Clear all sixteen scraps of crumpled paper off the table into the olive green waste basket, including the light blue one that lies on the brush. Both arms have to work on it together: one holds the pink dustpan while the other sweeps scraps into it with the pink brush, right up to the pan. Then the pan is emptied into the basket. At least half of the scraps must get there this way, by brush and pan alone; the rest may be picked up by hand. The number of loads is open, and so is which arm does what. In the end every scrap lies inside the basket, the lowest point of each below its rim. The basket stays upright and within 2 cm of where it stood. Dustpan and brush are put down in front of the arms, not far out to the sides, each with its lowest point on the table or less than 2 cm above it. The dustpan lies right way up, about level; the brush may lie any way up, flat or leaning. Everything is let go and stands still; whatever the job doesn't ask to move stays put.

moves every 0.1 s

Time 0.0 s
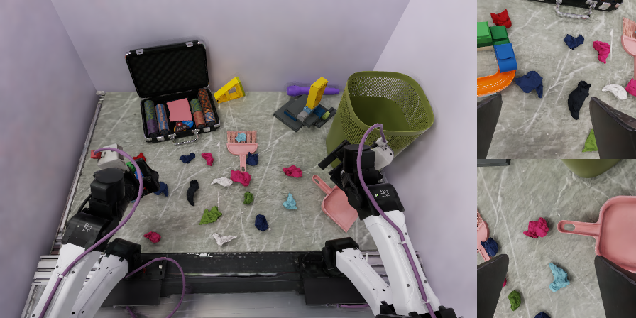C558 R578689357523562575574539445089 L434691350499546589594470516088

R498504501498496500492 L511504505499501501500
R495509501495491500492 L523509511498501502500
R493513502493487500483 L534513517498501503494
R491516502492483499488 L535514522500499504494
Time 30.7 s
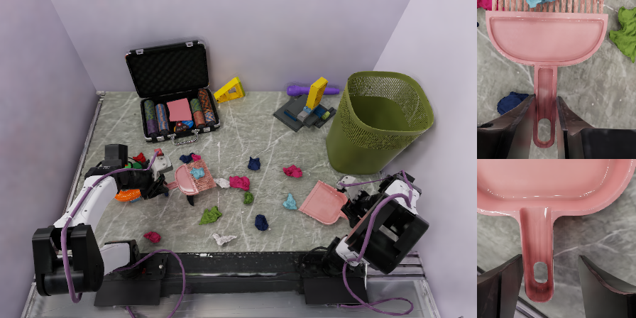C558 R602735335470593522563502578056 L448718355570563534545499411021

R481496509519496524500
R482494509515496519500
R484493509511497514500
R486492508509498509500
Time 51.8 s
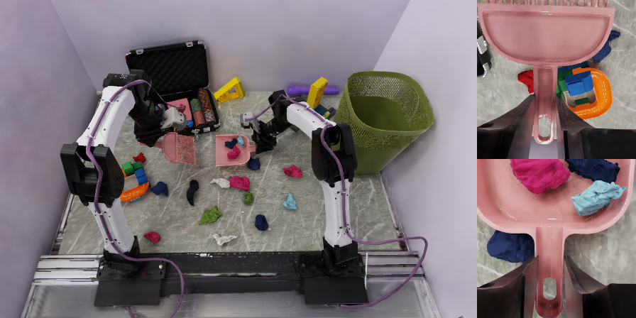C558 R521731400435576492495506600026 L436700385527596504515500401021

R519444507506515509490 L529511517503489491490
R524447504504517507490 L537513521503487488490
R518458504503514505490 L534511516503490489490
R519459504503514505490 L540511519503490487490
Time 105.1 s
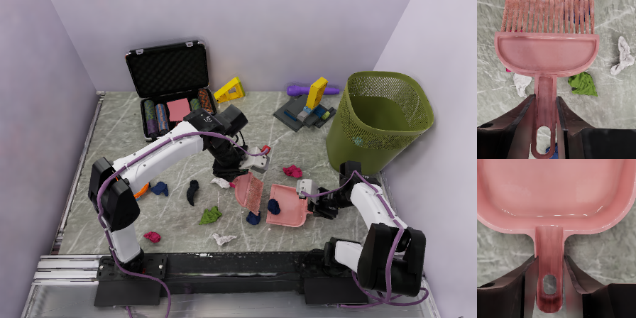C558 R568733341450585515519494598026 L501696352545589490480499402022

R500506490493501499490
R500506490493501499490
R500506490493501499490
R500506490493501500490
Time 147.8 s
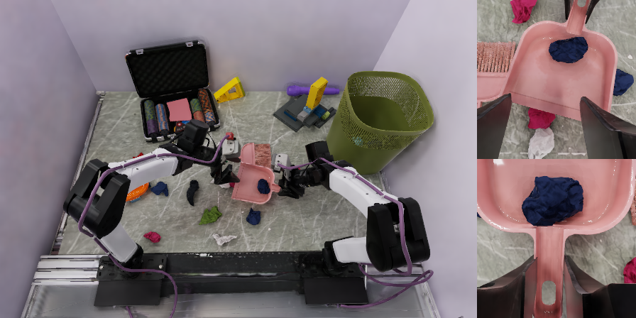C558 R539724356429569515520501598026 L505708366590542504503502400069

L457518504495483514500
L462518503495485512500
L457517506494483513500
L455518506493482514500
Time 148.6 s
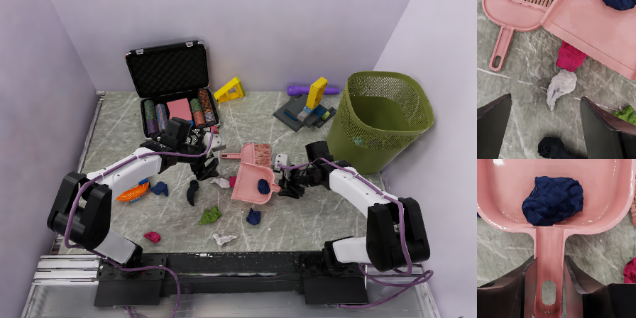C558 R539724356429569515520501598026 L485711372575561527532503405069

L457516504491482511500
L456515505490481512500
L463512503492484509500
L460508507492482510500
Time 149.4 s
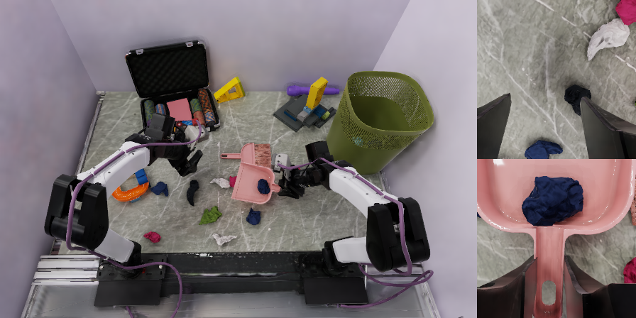C558 R539724356429569515520501598026 L464714378551577539558502419072

L466507507491483507500
L462511509489481508500
L459515507487480509500
L466514506488483507500
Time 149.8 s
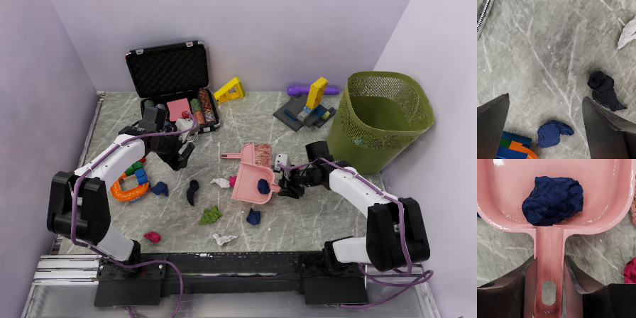C558 R539724356429569515520501598026 L455714381540582541569503427074

L461513507488481507500
L459513505487480507500
L466511504488483506500
L461512506487481506500
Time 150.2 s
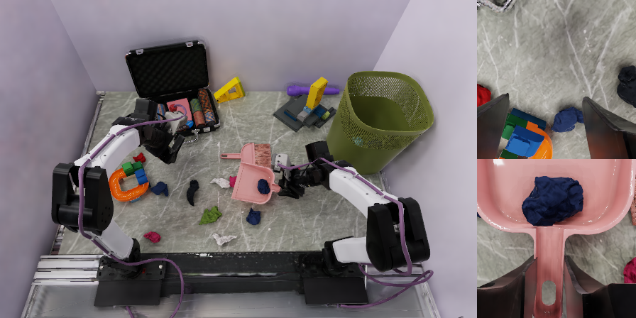C558 R539724356429569515520501598026 L443715385526588540581503441074

L460514504485480506500
L467512503487483505500
L462514503486481505500
L461514501485481505500
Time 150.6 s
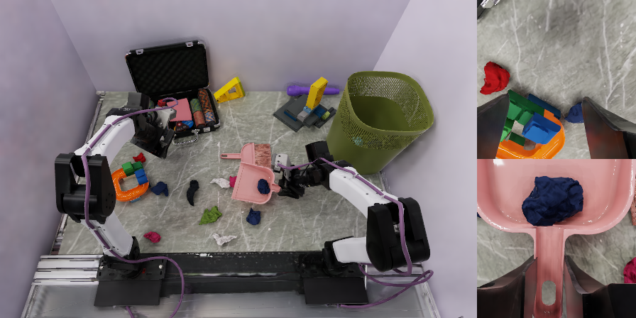C558 R539724356429569515520501598026 L433717389516592535588502453074

L467512501487483504500
L466512501487483504500
L471512497486484503500
L473511499487485502500
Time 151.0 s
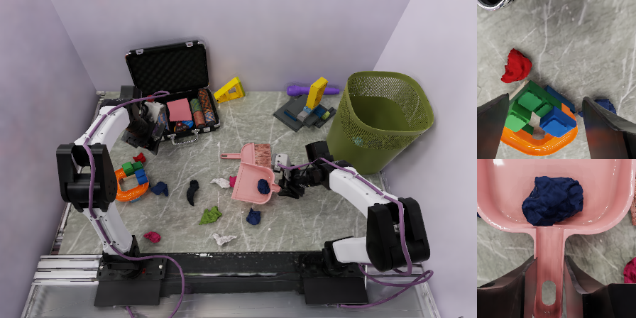C558 R539724356429569515520501598026 L424717392509595529594502466074

L475511498488486502500
L482512494490489501500
L486511493491491501500
L488510494492492501500
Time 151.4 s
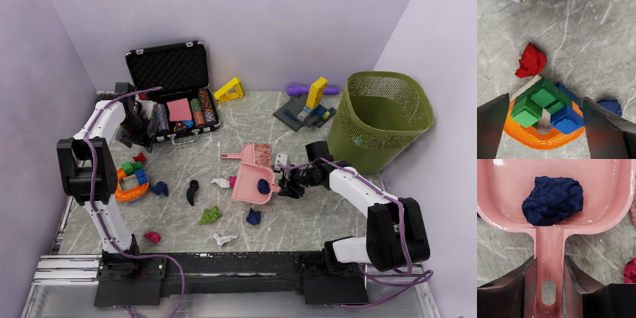C558 R539724356429569515520501598026 L419718393505597525596502473074

L487509496492492501500
L486510497492491501500
L486510496492491500500
L487511496492492500500
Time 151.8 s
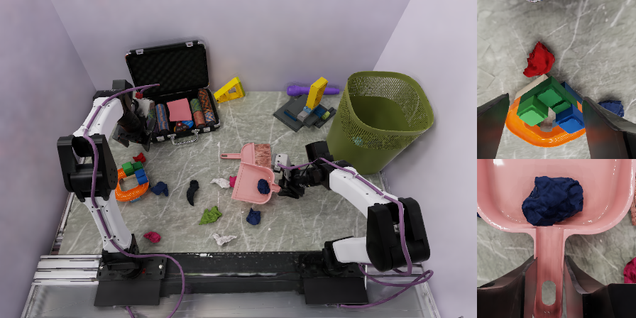C558 R539724356429569514520501598026 L417718394504597522597502477074

L489510495492493500500
L492510494493494500500
L495510494494495500500
L497510493495496500500
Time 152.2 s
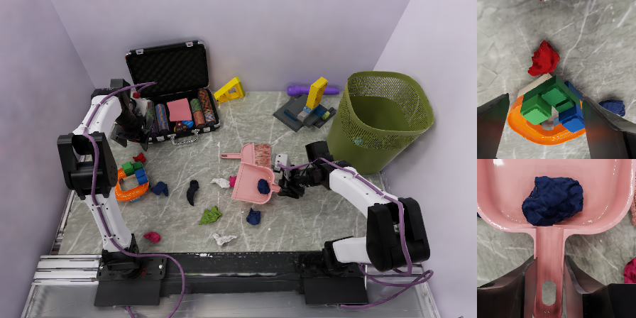C558 R539724356429569514520501598026 L415718394503598520598501480074

L497509494495496500500
L497509494495496500500
L497509495496497500500
L497506496497498500500
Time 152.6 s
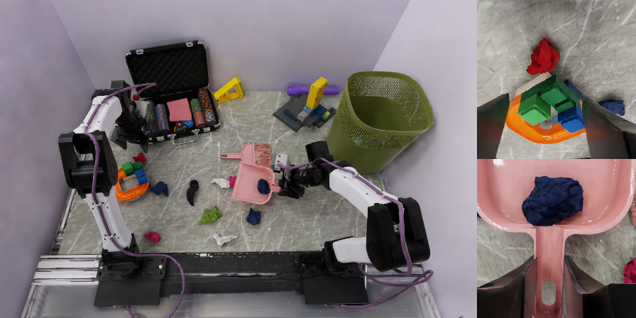C558 R539724356429569514520501598026 L414720393503599516598500483074

L498502498
hold
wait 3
L500509503
L500517505501500500500
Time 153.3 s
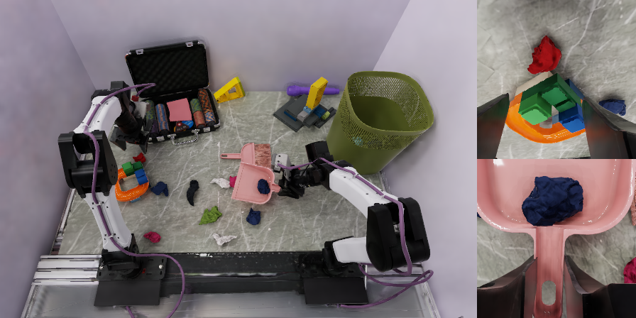C558 R539724356429569514520501598026 L414721393502599516599500483074

L499528508
L499537510502500501500
L499539507
L499536505
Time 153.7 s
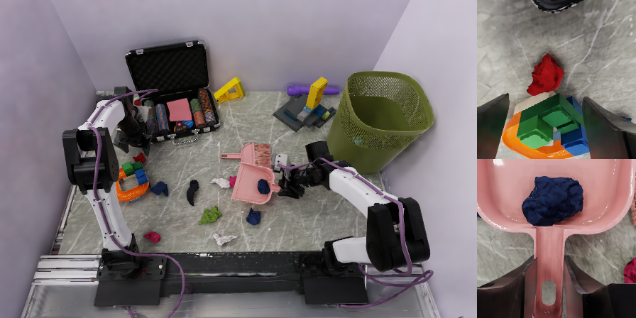C558 R539724355429569514520501598026 L414729394502599515599501484074

L500529503
L500524502501500500500
L501522500
L501522498
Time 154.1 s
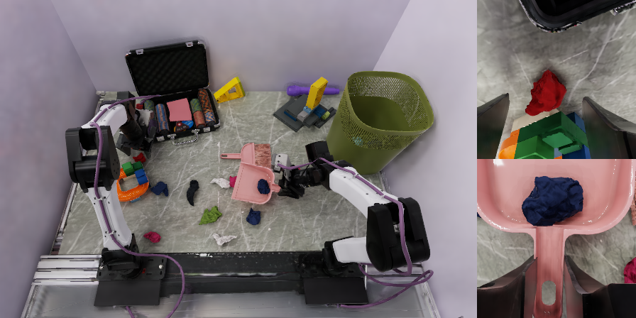C558 R539724355429569514520501598026 L413734395502599516599501484074

L501518496499500500460
L501513496499500500460
L501509498500501500460
L501508498500501500464
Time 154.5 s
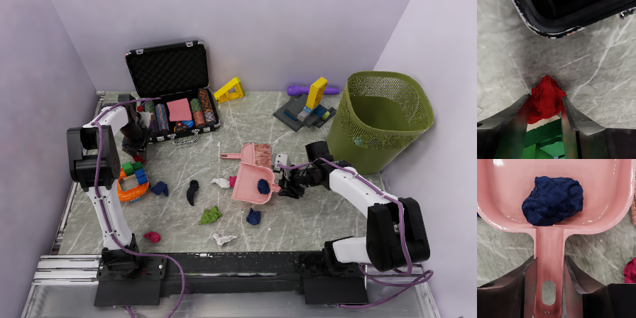C558 R539724355429569514520501598026 L413737395502599516599501484029

L501507498500500500468
L501507497500500500475
L501506497500501500475
L501505497499501500475
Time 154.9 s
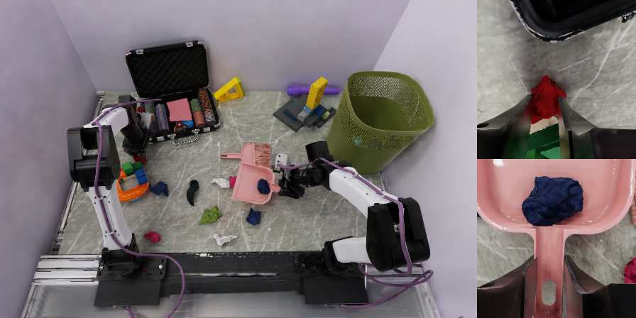C558 R539724355429569514520501598026 L413738395502599517599501484026

L501503497
L501503497
L501485497
L501467497
L501449497
L501433500500500500476
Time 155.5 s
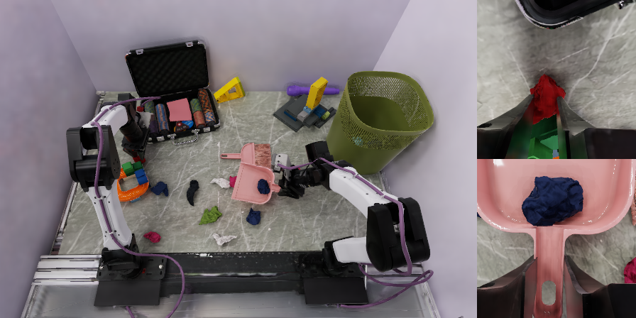C558 R539724355429569514520501598026 L413734394502599513599500484023

L500440502502500500478
L501454499503500500478
L501468495502500500478
L502476496
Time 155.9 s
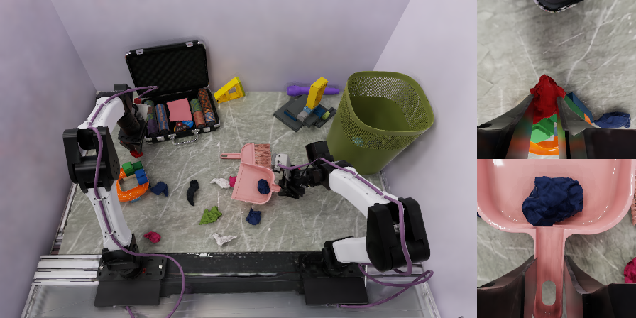C558 R539724355429569514520501598026 L413727394502599513599500484023

L501478499
L501478501503500500490
L501479503504500500490
L500482505504500500490
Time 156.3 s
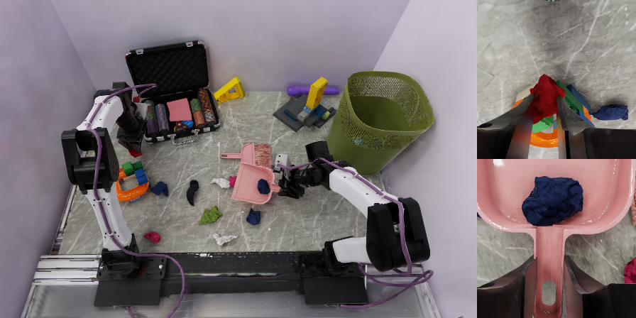C558 R539724355429569514520501598026 L413723394502599514599500484022

L500489504503500500490
L500498501
L501503500
L500504500
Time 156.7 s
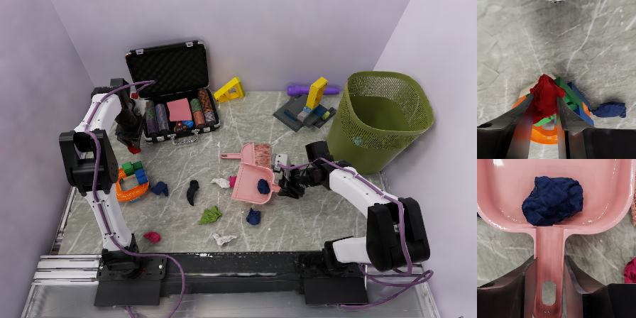C558 R539724355429569514520501598026 L413720395502599516599501484022

L500504500
L500504500
L500504500
L500504500
L500504500
L500504500
L500504500
L500504500
L500504500
L500504500
L500504500
L500504500
L500504500
L500503500
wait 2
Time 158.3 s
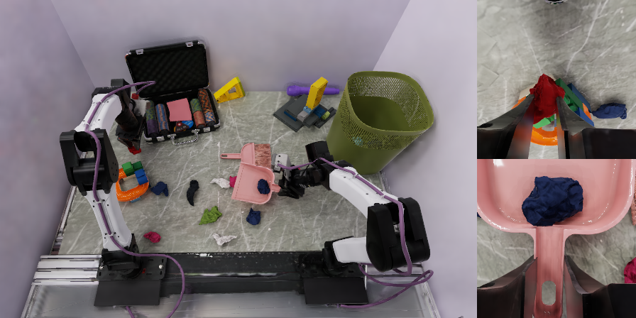C558 R539724355429569514520501598026 L413721395502599516599501484022

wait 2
L515499494503504499490
L529498490507507499490
L527496490507507499490
L536483494512509498490
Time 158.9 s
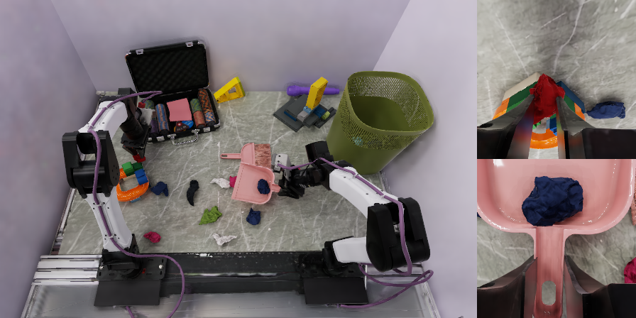C558 R539724355429569514520501598026 L418725390502599514598500479022

L540475502517510497490
L546478496518511496490
L539481496515509496490
L541482497515509494490
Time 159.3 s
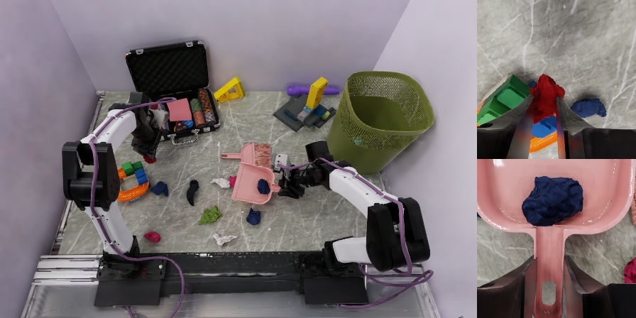C558 R539724355429569514520501598026 L428722387505597523596502471022

L541483498515509494490
L547484494515511493490
L542483496514510494490
L543482497515510493490
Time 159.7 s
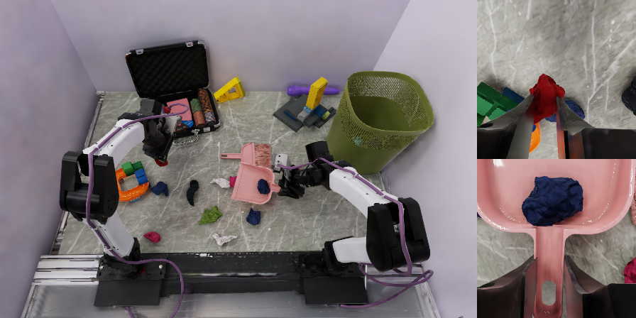C558 R539724355429569514520501598026 L440721383512594532592502461022

L542482497515509492490
L548484493515511492490
L541484496513509492490
L542482496514509492490
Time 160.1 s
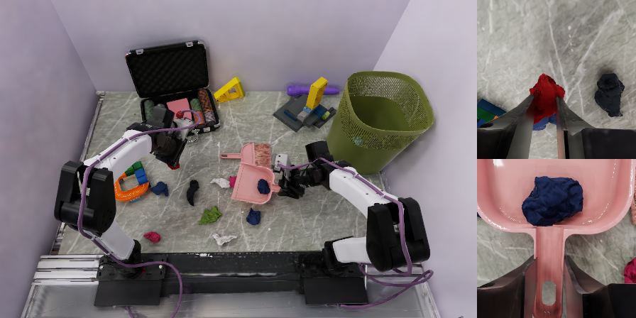C558 R539724355429569514520501598026 L451720380519590539588502453022

L543483496514509491490
L549483492515511490490
L542483495513509491490
L542481496513509490490
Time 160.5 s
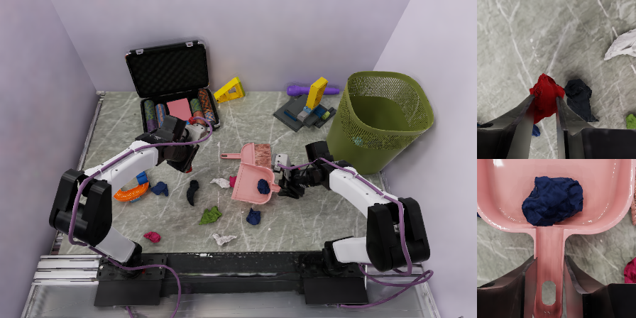C558 R539724355429569514520501598026 L461719376527586543583501445022

L543481496513509490490
L550482492514511489490
L542483493512509490490
L542481495513509489490
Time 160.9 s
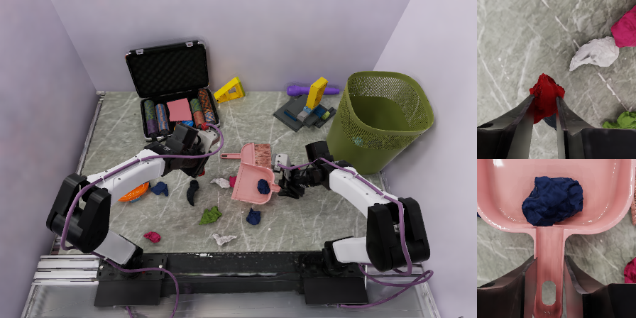C558 R539724355429569514520501598026 L473718372537580546578501437022

L543480495513509488490
L550480492514511487490
L542480493512509489490
L542478495512509488490
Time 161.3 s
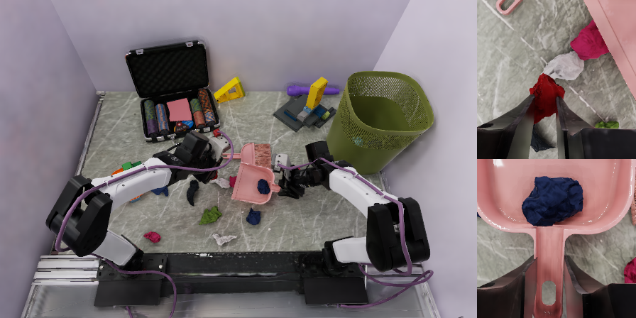C558 R539724355429569514520501598026 L485718369547575548571501430021

L544477495513509487490
L550478491513511486490
L542479492511509488490
L543480494511509487490
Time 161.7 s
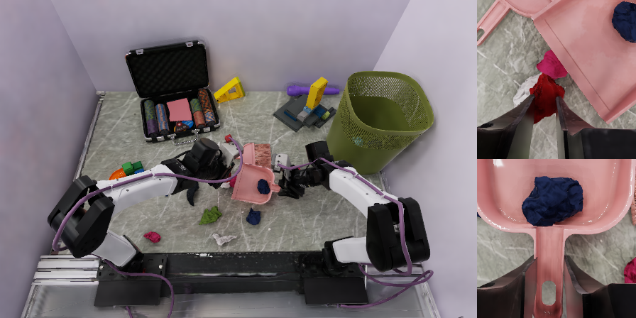C558 R539724355429569514520501598026 L496715365557567548564501423021

L544482496510508487490
L550485492510510486490
L540489494508508489490
L535494500507506491490
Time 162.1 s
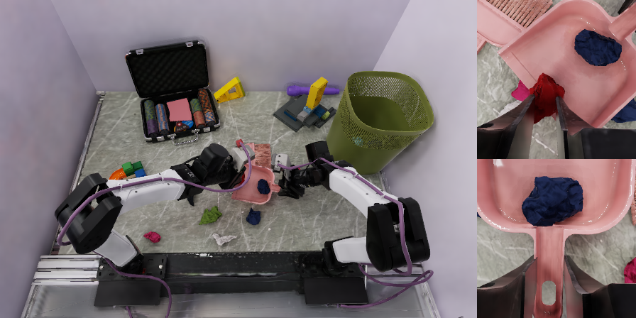C558 R539724355429569514520501598026 L507714363566559547558501419021

L531496507506504492490
L532498508505503493490
L532496508505503493490
L527485508505503492490
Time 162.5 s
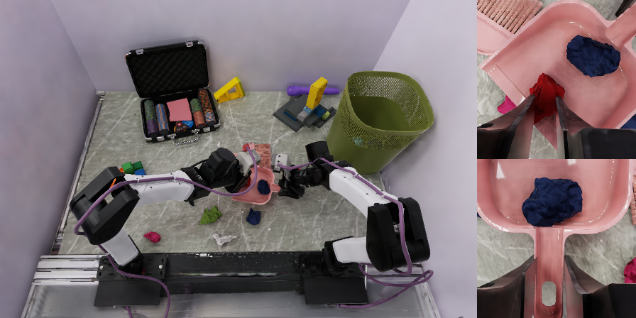C558 R539724355429569514520501598026 L512720363567559545556500417021

L526479511506502492490
L523480511506501493490
L524482511505501493490
L523484510505501493490
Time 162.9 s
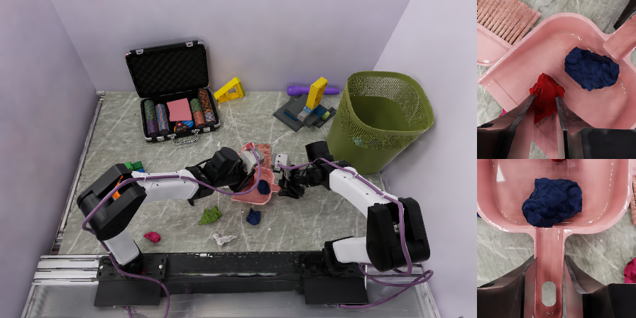C558 R539724355429569514520501598026 L515721365568558545556500417021

L522483511505501493490
L521485510505501494490
L520485509505501495490
L517485507504501495490
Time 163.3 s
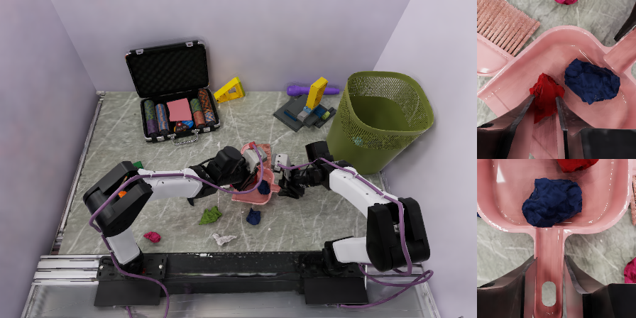C558 R539724355429569514520501598026 L517721367569557546556500417021

L515484505504501495490
L513484504504501495490
L513484505504501495490
L513484504504501495490
L513484504504501495490
